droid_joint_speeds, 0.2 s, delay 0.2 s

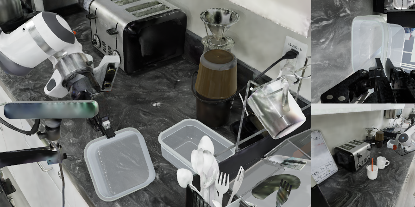R joints 6 15 -32 -137 -92 131 -126, 423 -383 118, -1 -89 -45, 0 -45 89, 11. Camera 91 -1063 761, 45 66 -59, 83 -56 0

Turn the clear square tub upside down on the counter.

[0.00, 0.20, 0.07, 0.05, 0.00, 0.02, 0.16, 1.00]
